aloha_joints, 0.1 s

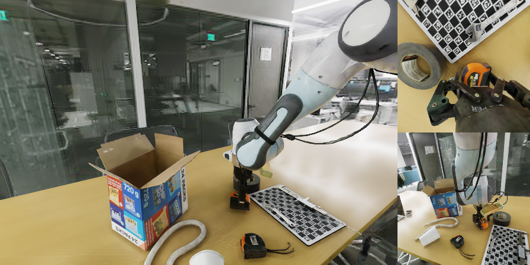R joints -18 42 17 -110 -28 150 -34, 620 0 27, 3 -4 -100, -80 59 -4, 88. Camera 58 430 526, 88 -38 -29, -40 -92 -2
[-0.305, 0.727, 0.298, -1.914, -0.486, 2.613, -0.601, 1.00]

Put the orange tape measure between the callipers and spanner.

[-0.327, 0.759, 0.329, -1.874, -0.448, 2.575, -0.639, 1.00]
